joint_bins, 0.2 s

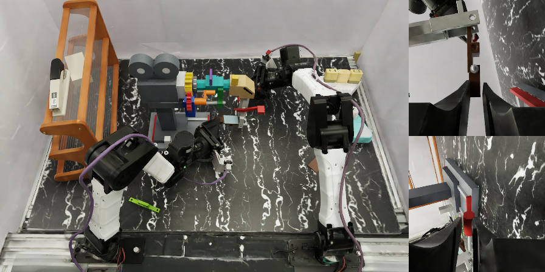R joints 7 143 118 -33 -57 31, 510 -94 78, 19 87 -46, 0 -47 -88, 13. L joints -40 116 39 67 8 99, 383 -7 88, 66 -74 -17, -2 21 -98, 13. Camera -172 -4 921, 52 4 -85, 2 -100 -4

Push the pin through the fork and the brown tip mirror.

128 128 128 128 128 128 0 127 127 128 126 126 128 0
